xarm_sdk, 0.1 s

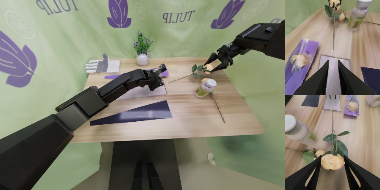R 606 -403 92, -16 61 -78, 96 27 1, 56. L 526 -105 54, 25 -78 -57, -96 -29 -2, 24. Base. Camera 218 19 465, 48 -2 -88, -2 -100 1
right.set_servo_cartesian([606.3, -402.8, 92.4, 179.4, -39.0, 105.8])
right.set_gripper_position(480)
left.set_servo_cartesian([526.1, -105.3, 54.3, -178.1, -54.9, -74.7])
left.set_gripper_position(208)
base.move(0.0, 0.0, 0.0)

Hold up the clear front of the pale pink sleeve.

right.set_servo_cartesian([607.2, -405.1, 93.2, 179.2, -39.0, 105.4])
right.set_gripper_position(421)
left.set_servo_cartesian([525.7, -107.3, 54.5, -178.3, -55.1, -74.6])
left.set_gripper_position(206)
